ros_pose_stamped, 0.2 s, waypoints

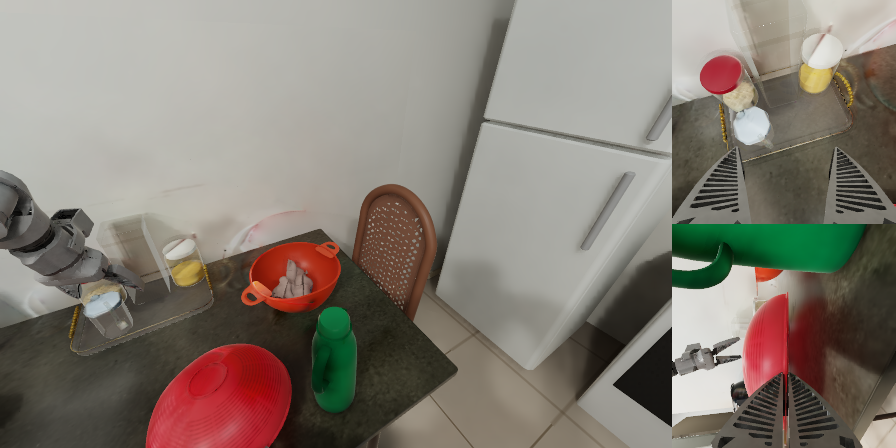R 234 148 69, 61 77 -19, -12 -15 -98, 3. L 507 558 206, 39 16 -91, 25 -97 -6, 117. Base. Camera 48 24 679, 85 0 -53, 0 -100 0
right_pose: {position: {x: 0.2342, y: 0.1476, z: 0.0687}, orientation: {x: -0.729, y: 0.253, z: -0.207, w: 0.601}}
right_gripper: {position: 0.0028}
left_pose: {position: {x: 0.5066, y: 0.5580, z: 0.2064}, orientation: {x: -0.969, y: -0.117, z: -0.209, w: 0.056}}
left_gripper: {position: 0.1169}
base: {forward: 0.0000, left: 0.0000, turn_left: 0.000}

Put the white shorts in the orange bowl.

right_gripper: {position: 0.0000}
left_pose: {position: {x: 0.5058, y: 0.5568, z: 0.2056}, orientation: {x: -0.970, y: -0.117, z: -0.208, w: 0.055}}
left_gripper: {position: 0.1183}
